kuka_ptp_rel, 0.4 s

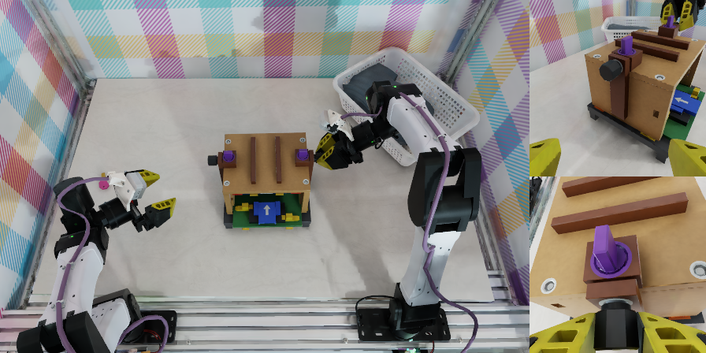R joints 5 114 95 -76 -56 -82, 350 -133 176, -13 82 -56, 98 1 -20, 24. L joints 18 54 23 0 68 31, 259 225 190, 59 -79 -20, -80 -60 -1, 69. Camera -159 -6 967, 50 1 -87, -1 -100 -1

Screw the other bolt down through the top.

R: PTP_REL {A1 -0.19, A2 -0.09, A3 -0.65, A4 0.44, A5 -0.72, A6 0.02}
R: GRIP(17.8)
L: GRIP(69.2)
